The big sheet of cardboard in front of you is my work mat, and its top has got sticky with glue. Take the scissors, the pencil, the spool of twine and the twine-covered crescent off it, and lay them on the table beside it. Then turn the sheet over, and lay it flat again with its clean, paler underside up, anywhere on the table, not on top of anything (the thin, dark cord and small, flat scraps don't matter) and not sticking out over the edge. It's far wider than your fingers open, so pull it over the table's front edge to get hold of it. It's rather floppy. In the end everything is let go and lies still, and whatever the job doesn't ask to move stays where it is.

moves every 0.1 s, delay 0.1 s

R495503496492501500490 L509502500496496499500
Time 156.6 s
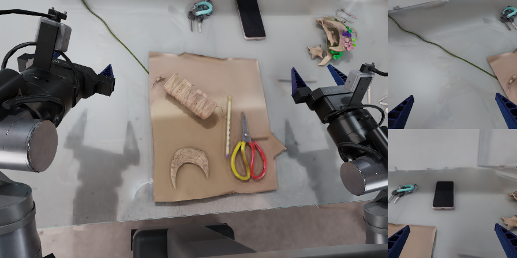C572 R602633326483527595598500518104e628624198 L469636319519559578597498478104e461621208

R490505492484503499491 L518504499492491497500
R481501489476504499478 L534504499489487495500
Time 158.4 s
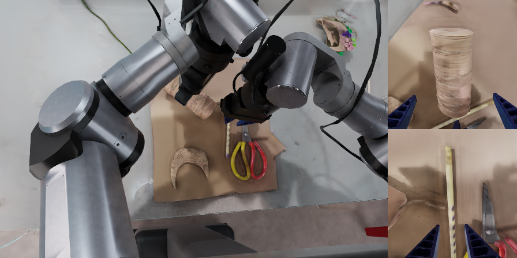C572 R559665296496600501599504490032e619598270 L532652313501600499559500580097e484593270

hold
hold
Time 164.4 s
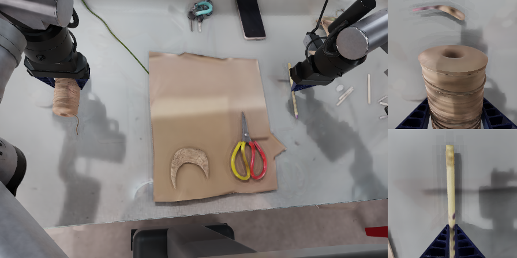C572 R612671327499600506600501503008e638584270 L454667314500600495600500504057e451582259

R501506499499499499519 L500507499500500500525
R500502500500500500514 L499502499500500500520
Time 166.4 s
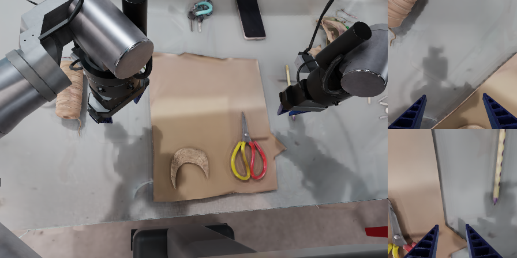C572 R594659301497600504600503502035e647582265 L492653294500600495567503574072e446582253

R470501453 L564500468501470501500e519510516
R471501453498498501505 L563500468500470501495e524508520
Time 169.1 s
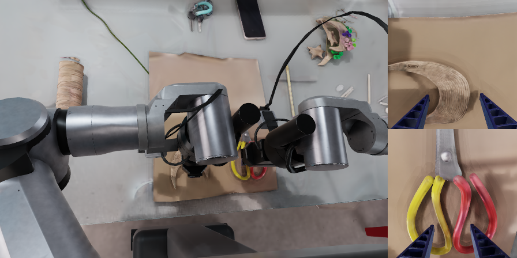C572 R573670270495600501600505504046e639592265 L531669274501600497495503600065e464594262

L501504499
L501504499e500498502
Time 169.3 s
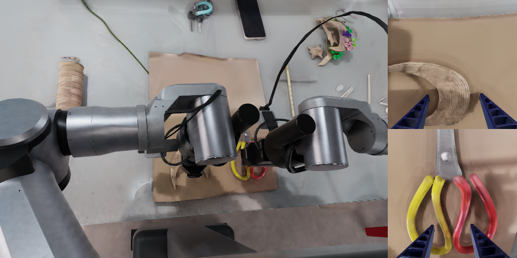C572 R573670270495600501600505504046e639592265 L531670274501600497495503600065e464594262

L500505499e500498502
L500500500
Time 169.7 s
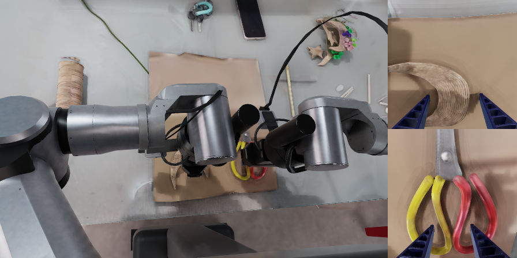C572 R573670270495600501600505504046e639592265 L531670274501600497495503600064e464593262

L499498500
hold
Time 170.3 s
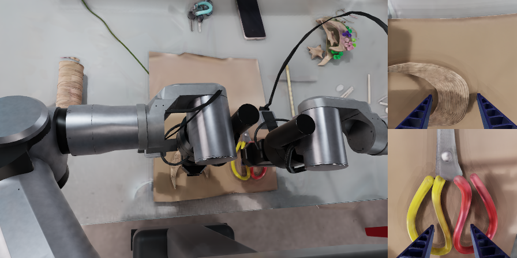C572 R572670270495600501600505504046e639592265 L531670274501600497495503600054e464593262

R500500500500500500460 L500501499500500500460
R500500500500500500468 L500501500500500500465
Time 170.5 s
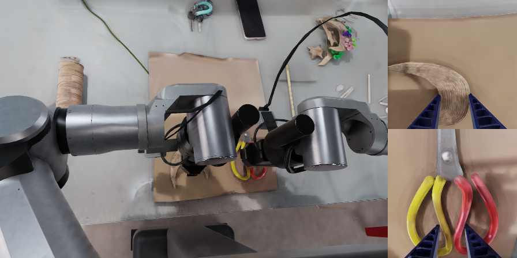C572 R572670269495600501600505504028e639592265 L531670274501600497495503600037e464593262

R500500500500500500477 L500501500500500500465
R499500500500500500477 L500501499500500500465
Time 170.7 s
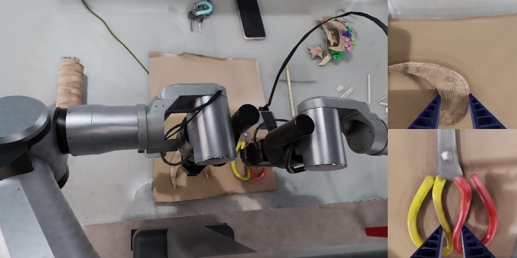C572 R572670269495600501600505504024e639592265 L531670274501600497495503600037e464593262

R500500500500500500477
R500493500 L500493500
R500486500 L500486500
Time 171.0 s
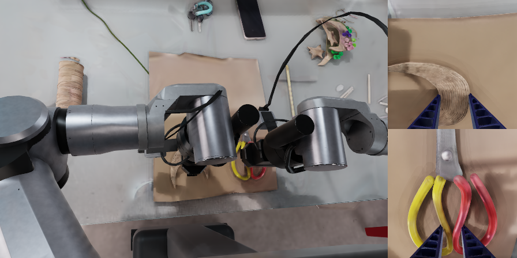C572 R572670269495600500600505504024e639592266 L531669274501600497495503600037e464593262

R499478501 L500478502
R499475502 L500474502
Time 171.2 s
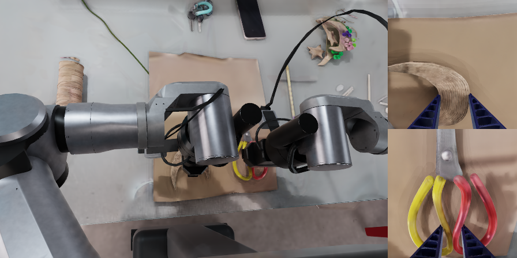C572 R572667269495600500600505504024e639591266 L531666273501600496495504600037e463591263

R499484502 L500483503
R500494501 L500494503
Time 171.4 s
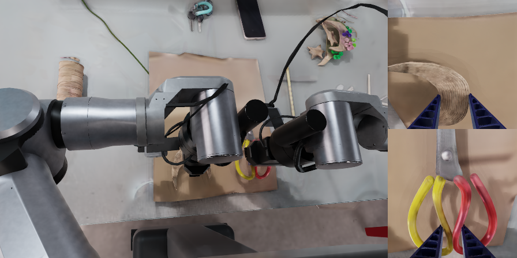C572 R572663269495600500600505504024e639589267 L531662273501600496495504600037e463590264

hold
hold
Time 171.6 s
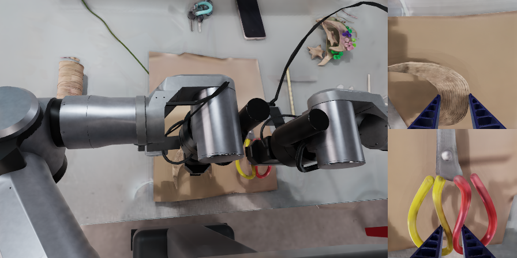C572 R572662269495600501600505504024e639588267 L531661273501600497495503600037e463589264

hold
R510496501 L486495499
R519493501 L472491496500502500490
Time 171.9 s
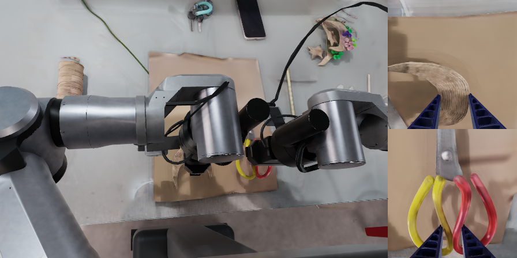C572 R573662269495600500600505504024e640588267 L530661273501600497495503600037e462589264

R533494501 L454493492500509500490
R543495500500500499490 L443496489501515500490
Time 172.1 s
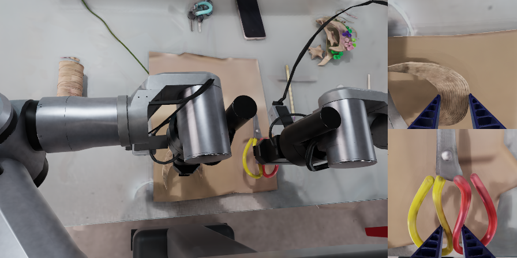C572 R578660270495600501600505504024e645585265 L522659273501600497499503600037e455585260

R550498500 L436499487501517500490
R551499500 L437499486500519500490
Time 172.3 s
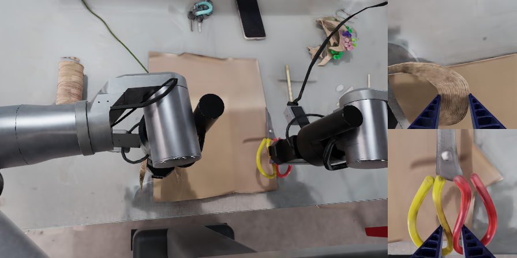C572 R588659270496600501600504504024e653581260 L510659271500600498512502599037e445579253

R553500500499500498490 L436500487500519500490
R552500500 L436500488501519500490e473462449
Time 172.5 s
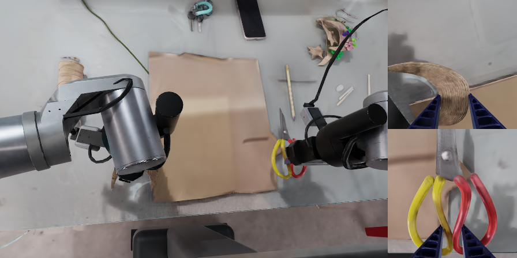C572 R599659270497600501600503505024e661575253 L496659269500600498527502596037e436572243

R552500500500501499490 L434500487501518500490e481460452
R554500500 L435500486500518500490
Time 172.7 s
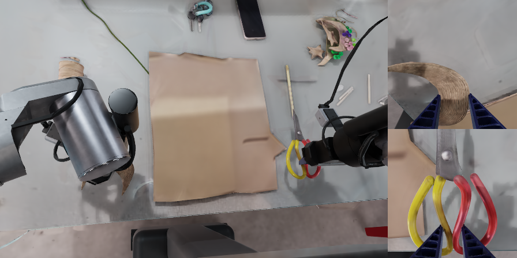C572 R609659269497600500600503505024e666569247 L483658267500600499541501591037e431563234

R552506500500501498490 L433502488501518501490
R551511501e510481475 L434504489501518501490
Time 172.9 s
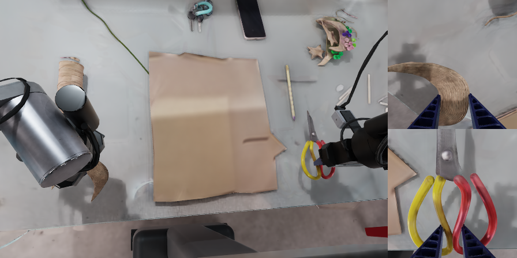C572 R620659269498600501600502505024e670562240 L469658264501600499555500584037e429554226

R532523500 L451522490500512501490
R515531500 L468539494500506501490
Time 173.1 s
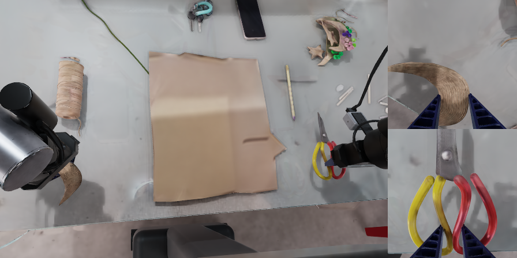C572 R629662269499600501600501505024e671559236 L457660263500600500565500576037e428549221

R501527498 L489537495499503499490
R501520498 L495527497
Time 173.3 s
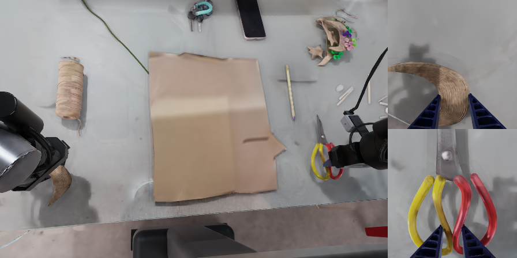C572 R631668269499600501600501504024e672563236 L452668262500600500568500573037e428553222

R500511500500500500521 L500515500500500500521
R501506499500501499521 L500507499500499500521
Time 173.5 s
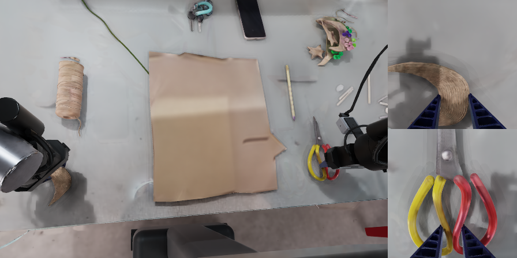C572 R631672269499600500600501504025e671565236 L452673262500600500568500573037e428556222

R501502501500500499517 L500502500500500500517
hold
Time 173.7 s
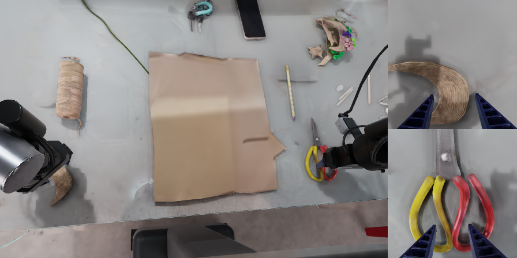C572 R631672269500600501600500504042e671566236 L452674262500600500568500573055e428557223

hold
hold
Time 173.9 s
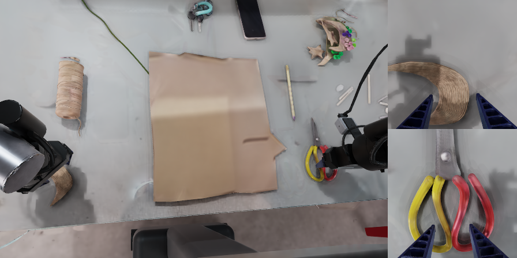C572 R631673269500600500600500504043e671566236 L452674262500600500568500573056e428557223

hold
R500484499 L499485500
R500468499 L500470500
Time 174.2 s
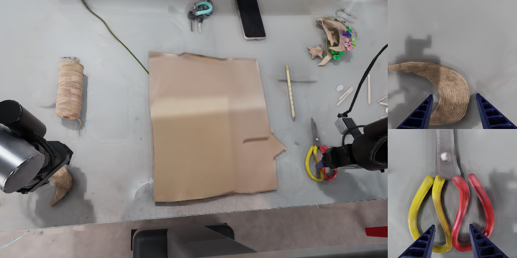C572 R631672269500600500600500504043e671565236 L452673261500600499568500573056e428556222

R500447503501500500532 L505453510502501501500
R499434502501500501532 L513444515503503501500
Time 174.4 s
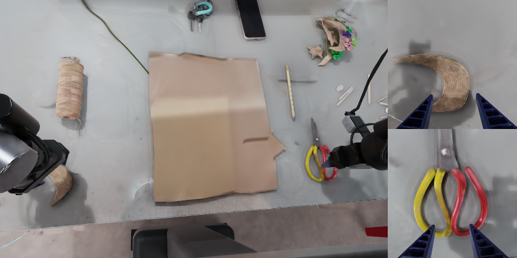C572 R632663268500600499600500503049e672559235 L451666261500600499568501573056e428550221

R500442504502499500540 L528461534506508502500
R500456503502499499532 L540484547508512503500
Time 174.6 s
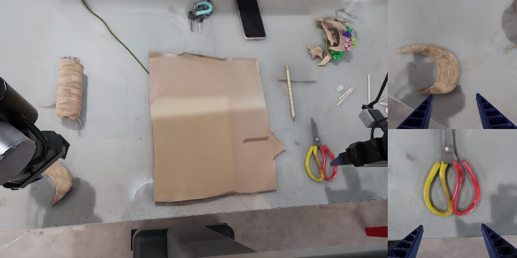C572 R632650268499600500600501503078e672549232 L454656265498600502570500571056e429546221

R499477501501499500520 L551495552509513502507
R500493502501499500506 L547497552510513503507
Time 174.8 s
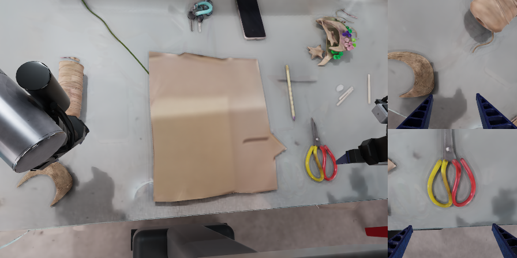C572 R632643269500600500600500503100e671544230 L464654275496600507576498565057e429553226

L548498553510513503506
L547497553509512503500e521546543
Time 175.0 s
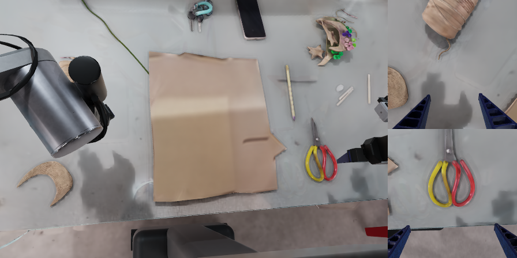C572 R631642269500600501600500504103e671543230 L474654285495599515582496557063e431563234

L546498551508512503500e527542543
L546498552509512503500
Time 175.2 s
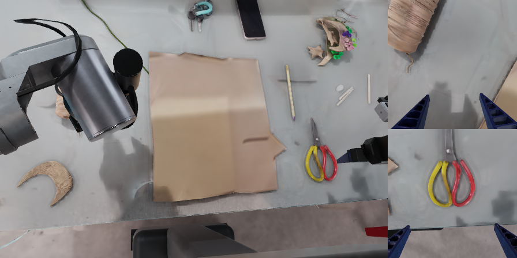C572 R631642269500600501600500504103e671543230 L483653295494598521587494549064e436572243

L546497552509511504506
L546498550508511504506
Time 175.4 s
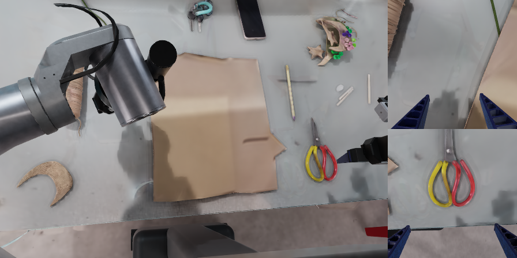C572 R631642269500600501600500504103e671543230 L493653306494596528591493541066e443578251

L545498551508512504506
L544499551508512504500
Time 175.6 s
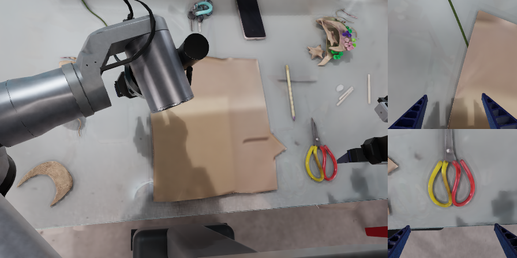C572 R631642269500600501600500504103e671543230 L503653316494594535594494532070e452581259

L544499551508512503500
L544499551509511503500e545510523
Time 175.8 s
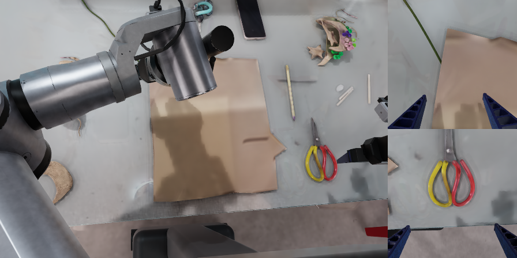C572 R631642269500600501600500504103e671543230 L513653326496591541597495523072e461583265

L543498551509511504505e548509520
L545499550508511503505
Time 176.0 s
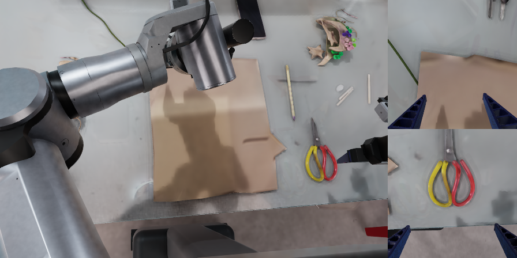C572 R631642269500600501600500504103e671543230 L523653336497588547599496513073e470585270

L541502549508510503505
L538508545507509504500
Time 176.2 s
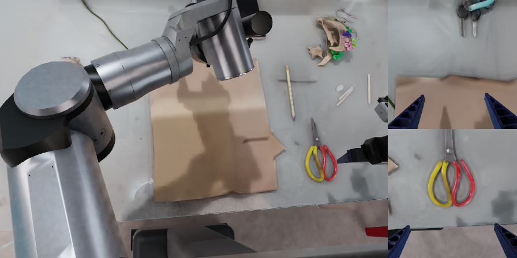C572 R631642269500600501600500504103e671543230 L533653346500585552600497505077e481586273

L523522529504505503500
L509533515502502501500
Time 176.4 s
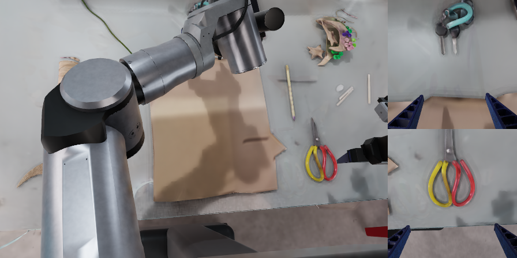C572 R631642269500600501600500504103e671543230 L541656354502583556600499498079e490586274

L498538505
L498535500
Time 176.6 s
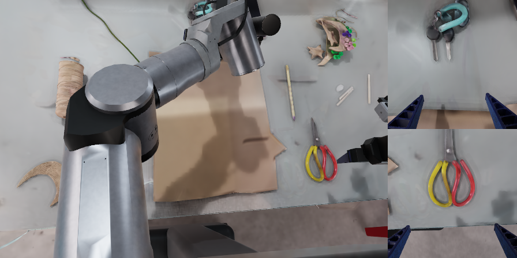C572 R631642269500600501600500504103e671543230 L542663356502582557600500497079e496589273

L498519500
L498506499
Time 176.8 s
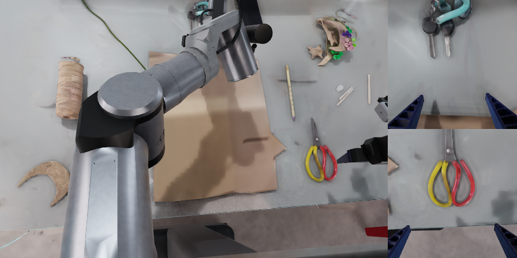C572 R631642269500600501600500504103e671543230 L542669356502582557600500497079e498591272

hold
hold
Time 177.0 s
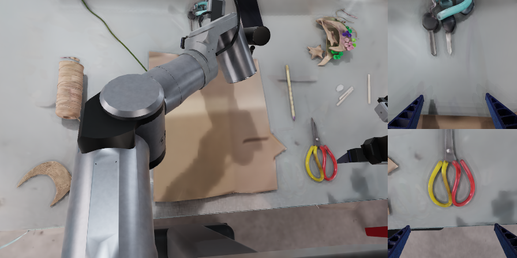C572 R631642269500600501600500504103e671543230 L542670356502582557600500497079e498591272

hold
hold
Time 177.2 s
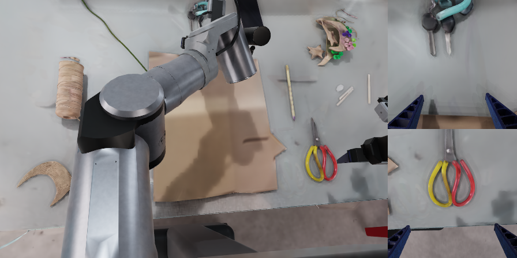C572 R631642269500600501600500504103e671543230 L542670356502582557600500497079e498591272

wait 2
L500503500
L500505500
L500507499
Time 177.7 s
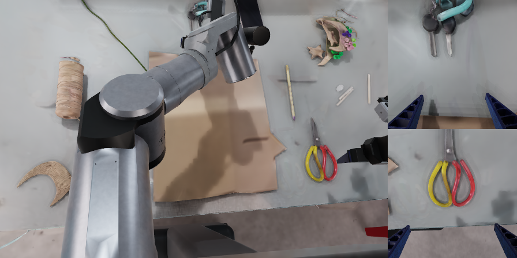C572 R631642269500600501600500504103e671543230 L541670356502582557600500497079e498591272

L501508499
L500508499
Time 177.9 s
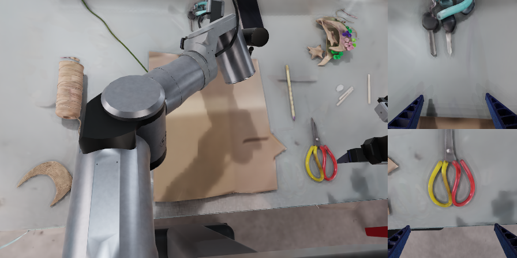C572 R631642269500600501600500504103e671543230 L541671356502582557600500497079e499592272

L500505499
L500504499
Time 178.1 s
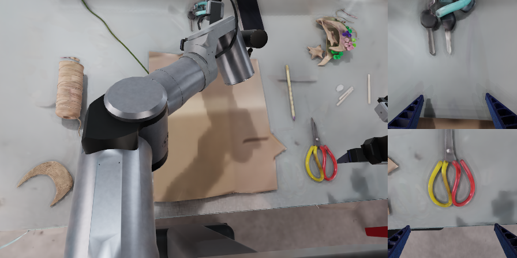C572 R631642269500600501600500504103e671543230 L541672356502582557600500497079e499592272

L501504499
L501505499
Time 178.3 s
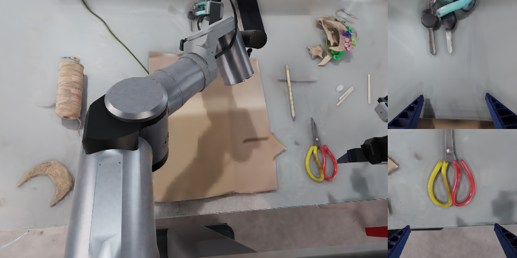C572 R631642269500600501600500504103e671543230 L541673356502582557600500497079e500593271

L500505499
L500505499
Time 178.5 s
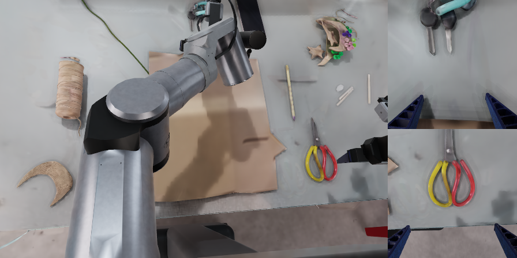C572 R631642269500600501600500504103e671543230 L541673356502582557600500497079e500593271

L500505499
L501505499
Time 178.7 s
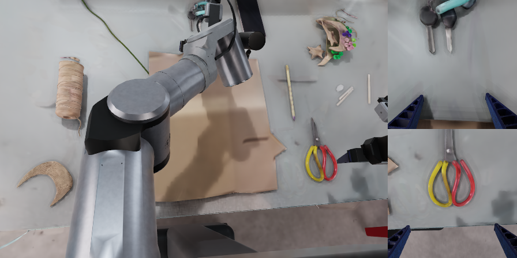C572 R631642269500600501600500504103e671543230 L541674356502582557600500497079e500593271

L501505499
L500500500
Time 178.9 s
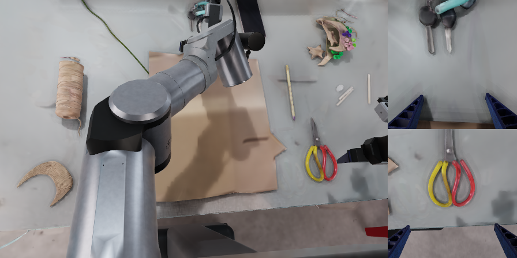C572 R631642269500600501600500504103e671543230 L542674356502582558600500497079e501593271

L500500500
hold
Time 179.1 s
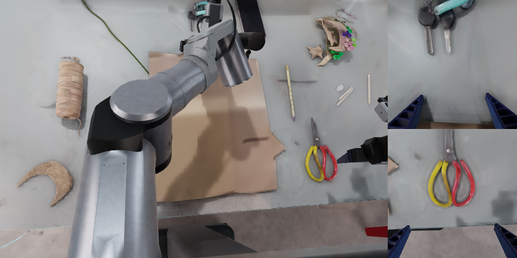C572 R631642269500600501600500504103e671543230 L542674356502582557600500497079e501593271

hold
L501500487
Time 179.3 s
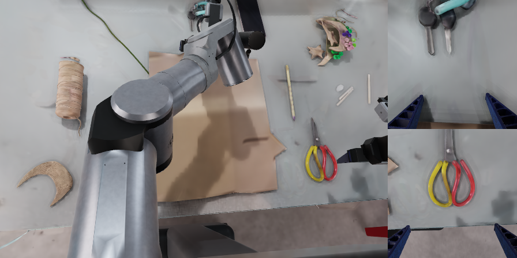C572 R631642269500600501600500504103e671543230 L542674357502582557600500497079e501593271

L502499475
L504501464
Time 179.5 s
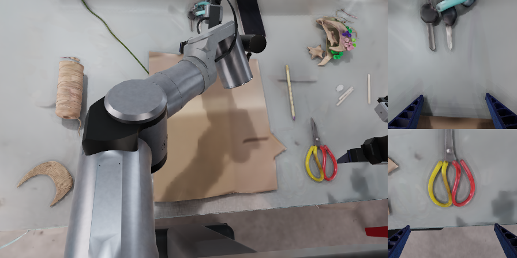C572 R631642269500600501600500504103e671543230 L541674354501582557600500498079e498594271

L507502460
L507502458
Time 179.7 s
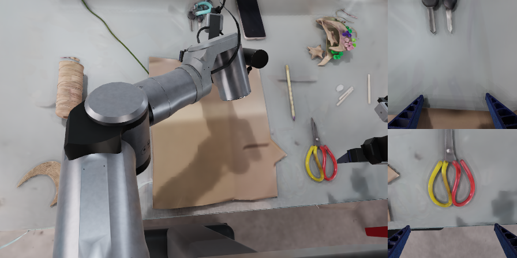C572 R631642269500600501600500504103e671543230 L541674346501582557600500498079e492595270

L506501459
L505502458
